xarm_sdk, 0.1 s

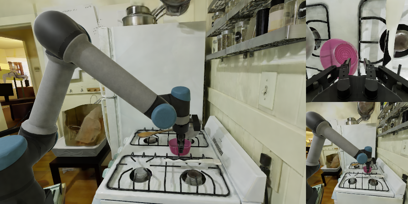R 617 145 60, 9 24 -97, -29 -92 -26, 32. Camera 372 -487 429, 18 96 -21, 98 -19 -4
arm.set_servo_cartesian([616.6, 144.8, 59.6, -165.1, -0.4, -17.8])
arm.set_gripper_position(323)

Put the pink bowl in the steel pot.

arm.set_servo_cartesian([616.0, 147.0, 48.0, -164.9, 0.0, -17.8])
arm.set_gripper_position(2)
